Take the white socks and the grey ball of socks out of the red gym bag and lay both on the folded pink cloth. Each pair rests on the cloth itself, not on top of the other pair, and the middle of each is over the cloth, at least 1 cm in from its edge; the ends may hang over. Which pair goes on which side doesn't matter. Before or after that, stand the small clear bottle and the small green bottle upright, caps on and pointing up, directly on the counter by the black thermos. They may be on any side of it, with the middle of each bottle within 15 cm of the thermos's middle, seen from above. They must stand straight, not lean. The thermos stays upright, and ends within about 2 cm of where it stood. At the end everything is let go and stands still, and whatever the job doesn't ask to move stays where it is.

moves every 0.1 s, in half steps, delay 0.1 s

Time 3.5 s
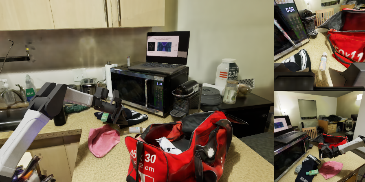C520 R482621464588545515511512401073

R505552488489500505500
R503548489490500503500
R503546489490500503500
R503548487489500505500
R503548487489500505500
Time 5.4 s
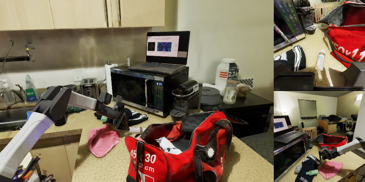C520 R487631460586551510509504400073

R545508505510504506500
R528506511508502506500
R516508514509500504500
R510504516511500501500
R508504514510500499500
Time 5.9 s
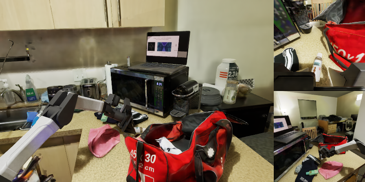C520 R493635459584554508507504400073

R510504514510502497500
R512504513510502497500
R514504513510502497500
R512496513510502497500
R511488512510502497500
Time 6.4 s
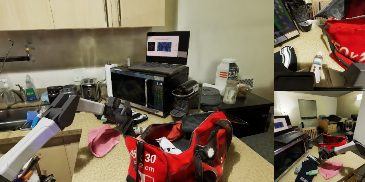C520 R493639459584554508507504400073

R509486512510502497500
R509486512510502497500
R509486512510502497500
R509486512510502497500
R508488508508502500500
R505492505506502500500
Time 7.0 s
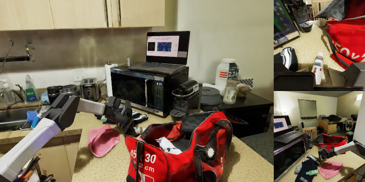C520 R494638460584553509507506400073

R503496503
hold
hold
hold
hold
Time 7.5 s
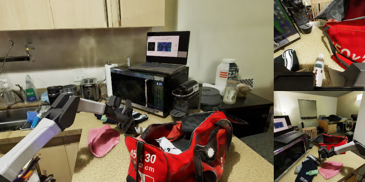C520 R495637461584553510506509401073

hold
R498502499500500500460
R498502499500500500460
R498502499498500501460
R498502499498500501463
R498502499498500501468
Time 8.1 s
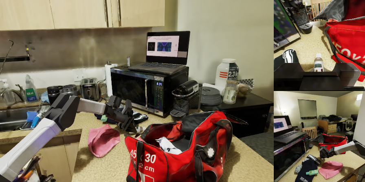C520 R495637461584553510506509401032

R498502499498500501469
R498502499498500501469
R494474491
R488448487499498498490
R474428457498484499490
R464406435499470496490
R464402427498458494490
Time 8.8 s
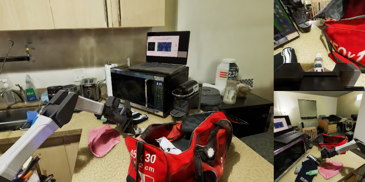C520 R490636454582555513511506401032

R473400429500452492490
R482416447500460492490
R475438445498456494490
R466452443498450494490
R471456452498458494490
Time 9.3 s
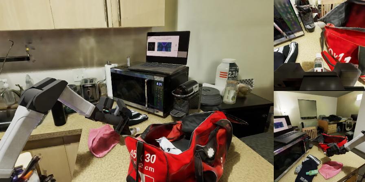C520 R485628441578554531532507406032

R475450451500456492490
R470446448503450489490
R474448457501458489490
R473452453501456489490
R468454448503450489490
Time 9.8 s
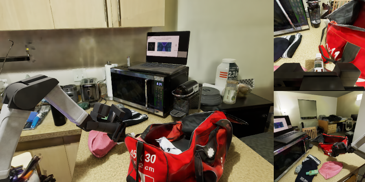C520 R479628427568556548555505417032

R470456456504456491490
R471456454505454488490
R466454451507448486490
R468456459505456486490
R470458456505454486490
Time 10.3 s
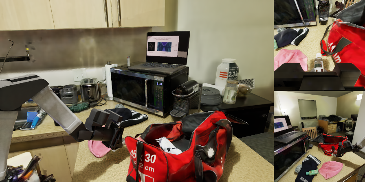C520 R473627413553557562573506432032

R463458452506448484490
R466460457507456486490
R465466451505452486490
R459470447505448486490
R466472455507454486490
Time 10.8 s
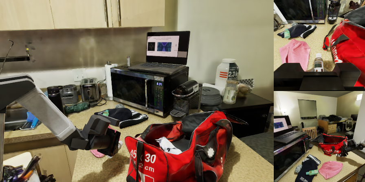C520 R467626401536557574587507452032

R465474453508452481490
R460480450508446481490
R466480455508454481490
R474488465510458477490
R476496473510460477490
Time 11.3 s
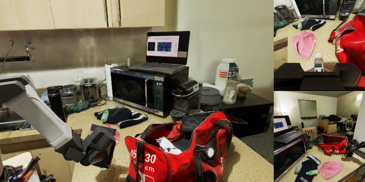C520 R462628389518556581596508473032

R476506471508464481490
R481512474506470484490
R489516488506478484490
R499512498508484483490
R501510502507490486490
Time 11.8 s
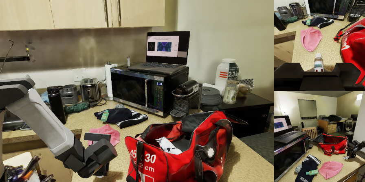C520 R458632384508555583599506487032

R498510501506494490490
R496510499504496493490
R493514496503496495490
R493514496503496495490
R495510497503496495490
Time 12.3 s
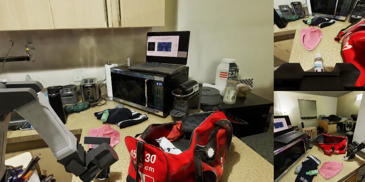C520 R459635384507553584599503489032

R493502498503496495490
R495498497502496493490
R498494499502498493490
R498494499502498493490
R496494499503498495490
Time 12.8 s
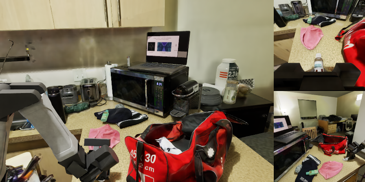C520 R458637384507553584599503490032

R496494499
R498494499
R498496499
R499496498
R502496499
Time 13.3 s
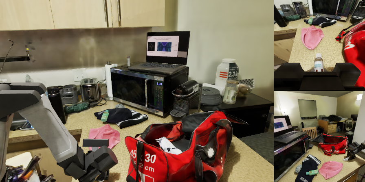C520 R458637384507552585600502491032

R504496499
R504496499
R504496499
R504496499
R504496499
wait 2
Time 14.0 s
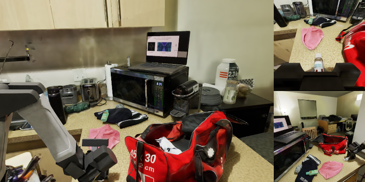C520 R458636384507552585600501491032

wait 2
R502500501500500500537
R502500501500500500537
R502500501500500500534
R502500501500500500513
hold
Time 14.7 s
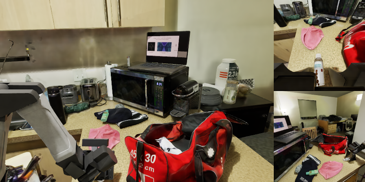C520 R458636384507552585600501491069

hold
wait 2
R502482506491500498500
R501466512481500499500
R510458516467500494500
R518462520458500490500
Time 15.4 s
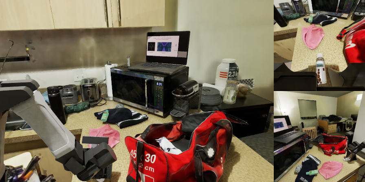C520 R456634383505558581599505491069

R518482514452502492500
R518496506448504493500
R516506500447506493500
R516508500445506494500
R514514498445506496500
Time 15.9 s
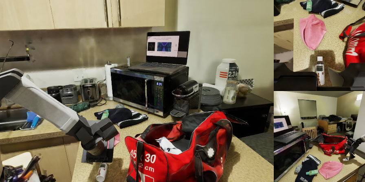C520 R457628387504582557600500493069

R512522497444506498500
R507528494442506501500
R507528494442506499500
R509528496444506498500
R509528496445506496500
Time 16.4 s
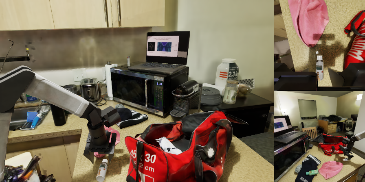C520 R457629388502596528600499494069

R509532496445506496500
R505534495444506498500
R507538494454506498500
R507538494466504497500
R504534491474504496500
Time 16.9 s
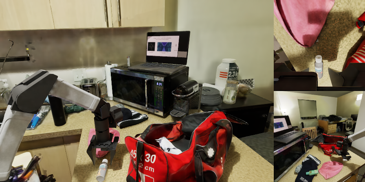C520 R458633388502600497600498494069

R498532494477502498500
R495534497477500500500
R494536500480500501500
R494530500484500500500
R494524500490500501500
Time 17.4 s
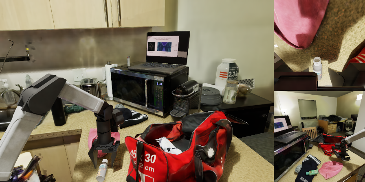C520 R459636387503599485600496493069

R494520500492500500500
R494518502494500502500
R492518502
R492520502
R492518500
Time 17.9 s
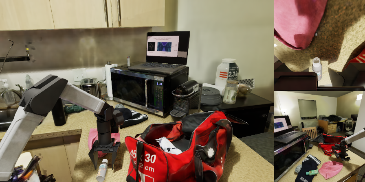C520 R459637387503598483600495493069

R494512502
R498504501
hold
hold
hold
R502500501500500500460
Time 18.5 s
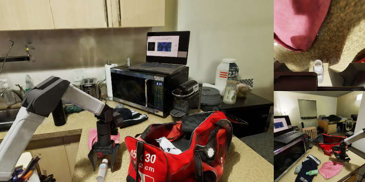C520 R458639387502598481600496493069

R502500501500500500460
R500500500500500500460
R499500498500500500467
R498500499500500500469
R498502499500500500469
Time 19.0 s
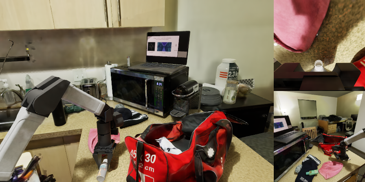C520 R458639387503598481600496493032

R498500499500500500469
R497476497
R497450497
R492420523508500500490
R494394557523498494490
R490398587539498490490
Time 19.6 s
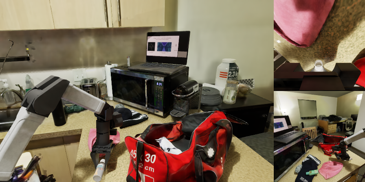C520 R456635386499597477600500493032

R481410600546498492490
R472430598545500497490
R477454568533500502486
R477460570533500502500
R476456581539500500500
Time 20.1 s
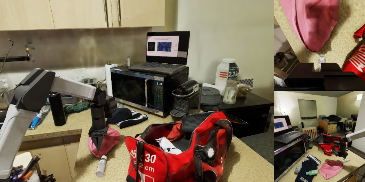C520 R451624400501600495600498495000

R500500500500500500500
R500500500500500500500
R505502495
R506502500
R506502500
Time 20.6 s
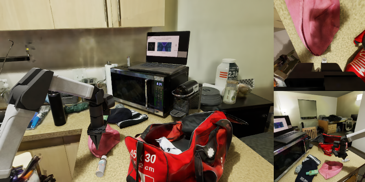C520 R449624404501600499600499496000

R516504481494502500540
R525504462485502498540
R535506443479502497540
R543504435474502496538
R541516444478500495520
R537530453482498494510
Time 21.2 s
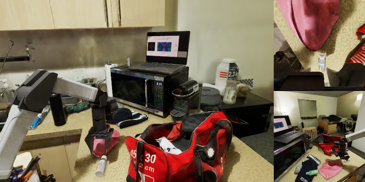C520 R453626396501599488600498493064

R525526469487496497500
R515532478491496498500
R508538483
R504542484
R499538482495498503500
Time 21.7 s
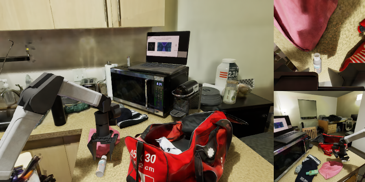C520 R457632393505598483600494494067

R499532482495498503500
R500528484
R500526485
R500526484
R498528484
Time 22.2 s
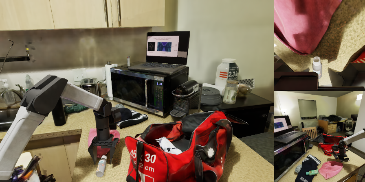C520 R457636393504598482600494494067

R498526484
R498520484
R498514484
R500510485
R500510485
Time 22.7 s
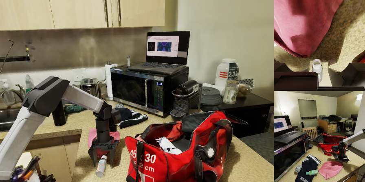C520 R457638393504598482600495494067

R500510485
R500510485
R501508487
R500504492
hold
hold
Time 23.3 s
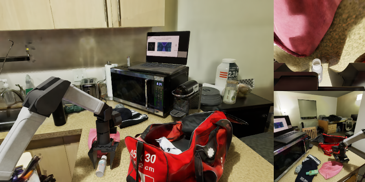C520 R457640391503598481600496495067

hold
hold
R500500500500500500460
R500500500500500500460
R500500500500500500460
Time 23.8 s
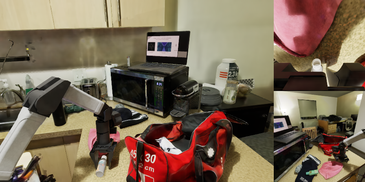C520 R457640391503598481600496495043

R501500502500500500468
R501500502500500500469
R501498502500500500469
R501500502500500500469
R501472502
R501444502
R494414531512500499490
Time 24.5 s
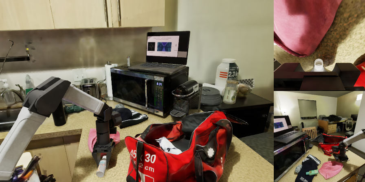C520 R456639390502598479600497495032

R493388566530498494490
R488390594544498493490
R476400612550496493490
R465420611549496497490
R458436606548498502490
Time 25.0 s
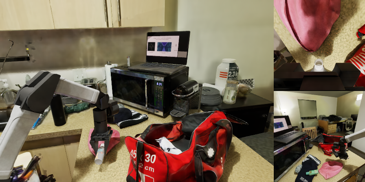C520 R453627400503600493600497498032

R460440608550498501490
R461438603548498502490
R454436601548498502490
R452438600549498504490
R450440592545498505490
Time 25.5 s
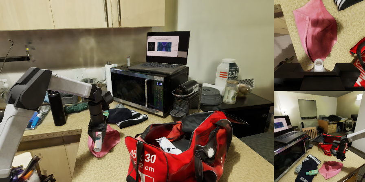C520 R449623416503599516600497500032

R444444585541498508490
R442446586543496507490
R443446581541496508490
R440442580542496510490
R439442584542496510490
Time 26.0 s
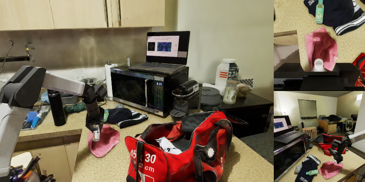C520 R442621432502592540600497502032

R440442580542496510490
R436442579540494510490
R434442579540494510490
R435442577540494510490
R433446575538492511490
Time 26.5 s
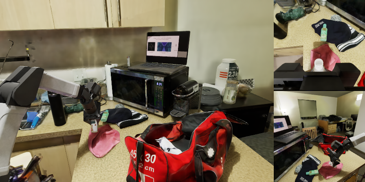C520 R435617451500577564600496505032

R431450574537492513490
R432452574537490513490
R428466571535490514490
R425482567531490515490
R424498565527488516490
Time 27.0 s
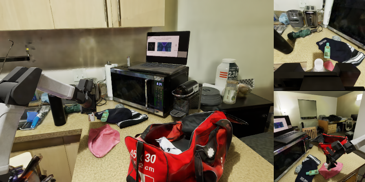C520 R427609468496555583600494508032

R421512562521488517490
R421518560521486517490
R419512563523486517490
R435506544516488514490
R433502544516488514490
